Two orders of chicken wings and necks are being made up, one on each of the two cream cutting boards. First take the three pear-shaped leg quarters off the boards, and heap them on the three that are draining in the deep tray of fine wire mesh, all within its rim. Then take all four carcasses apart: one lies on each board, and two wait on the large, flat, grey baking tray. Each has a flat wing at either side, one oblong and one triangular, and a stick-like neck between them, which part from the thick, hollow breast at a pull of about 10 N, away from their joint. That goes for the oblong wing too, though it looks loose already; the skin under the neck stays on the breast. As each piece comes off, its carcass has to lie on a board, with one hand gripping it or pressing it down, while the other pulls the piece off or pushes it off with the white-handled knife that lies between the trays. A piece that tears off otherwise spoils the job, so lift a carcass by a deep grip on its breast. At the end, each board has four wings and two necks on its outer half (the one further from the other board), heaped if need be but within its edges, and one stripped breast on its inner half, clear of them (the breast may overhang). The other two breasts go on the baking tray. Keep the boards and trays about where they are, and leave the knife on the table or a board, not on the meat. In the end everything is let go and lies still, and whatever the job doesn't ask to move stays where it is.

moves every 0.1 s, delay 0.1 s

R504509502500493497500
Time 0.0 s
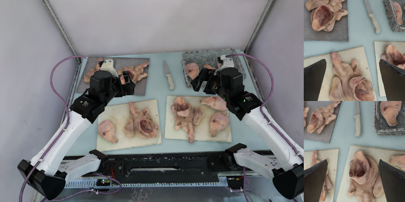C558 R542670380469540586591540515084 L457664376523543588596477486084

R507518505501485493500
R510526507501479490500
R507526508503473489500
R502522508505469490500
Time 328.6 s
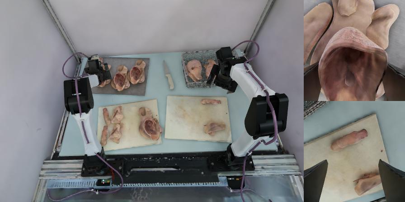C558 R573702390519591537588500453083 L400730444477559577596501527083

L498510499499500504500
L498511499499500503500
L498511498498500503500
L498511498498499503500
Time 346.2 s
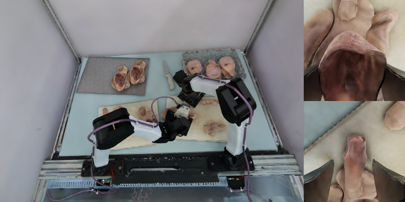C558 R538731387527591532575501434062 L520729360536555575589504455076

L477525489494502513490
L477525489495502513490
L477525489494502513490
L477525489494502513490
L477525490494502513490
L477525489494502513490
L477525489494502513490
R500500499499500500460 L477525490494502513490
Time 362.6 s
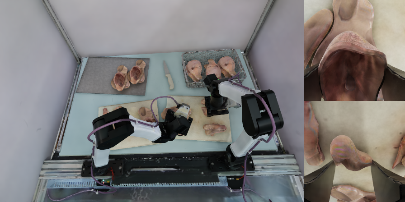C558 R561729371521597508500508400057 L520729360537555575589503454076

R502494502502500497490 L484518493496500509490
R503495502502500497490 L484518493496500509490
R504497502 L484518493496500509490
R503499502 L484518493496500509490
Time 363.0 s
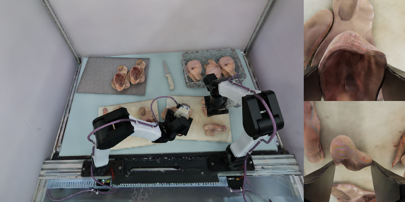C558 R561728372523597509501509400057 L520729360537555575589503454076

R502500501 L484518493496500509490
L484518493496500509490
L484518493496500509490
L484518493496500509490
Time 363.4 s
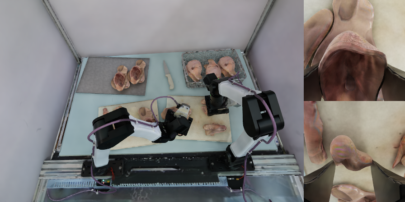C558 R562727372524597509501509400057 L520729360537555575589503454076

L484518493496500509490
R501500499498498507490 L484518493496500509490
R502499498496495514490 L484518493496500509490
R502498497494493520490 L484518493496500509490
R500498496494491524490 L484518493496500509490
R495497496494488527490 L484518493496500509490
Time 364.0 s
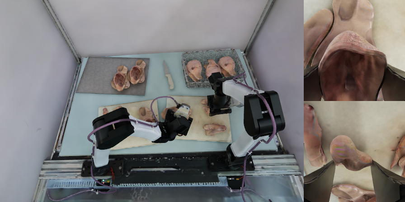C558 R564727372516599506501506400057 L520729360537555575589503454076

R490498495494486528490 L484518493496500509490
R490500495494486528490 L484518493496500509490
R490504493493487528490 L484518493496500509490
R490509492494489522490 L484518493496500509490
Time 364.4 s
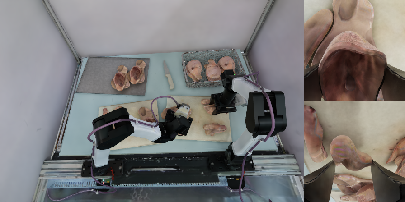C558 R566726372493600502508502400057 L520729360537555575589503454076

R490511493496492516490 L484518493496500509490
R489510494498494512490 L484518493496500509490
R490511496499496509490 L484518493496500509490
R492514496499497508490 L484518493496500509490
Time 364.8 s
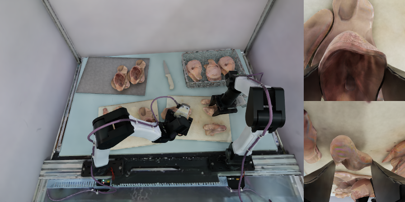C558 R565728371486599498513500401057 L520729360537555575589503454076

R493516496499498507490 L484518493496500509490
R494516495498498507490 L484518493496500509490
R494514494498499507490 L484518493496500509490
R494511494498499507490 L484518493496500509490
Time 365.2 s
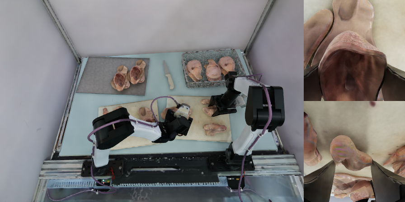C558 R565730371485599499514501401057 L520729360537555575589503454076

R494509494498499507490 L484518493496500509490
R494509494498499507490 L484518493496500509490
R494509494498499507490 L484518493496500509490
R494509494498499507490 L484518493496500509490
